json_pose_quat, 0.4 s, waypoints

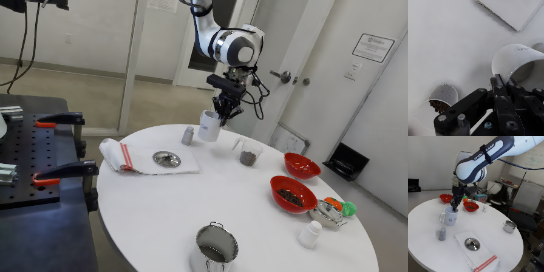R 689 134 149, 0 0 -100, -41 91 0, 7. Camera 123 -516 476, 56 72 -42, 83 -48 28
{"arm": {"position": [0.689, 0.134, 0.149], "rotation": [0.002, 0.210, -0.978, 0.001], "gripper": 0.007}}

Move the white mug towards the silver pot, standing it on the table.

{"arm": {"position": [0.643, 0.064, 0.179], "rotation": [0.001, 0.210, -0.978, 0.001], "gripper": 0.000}}
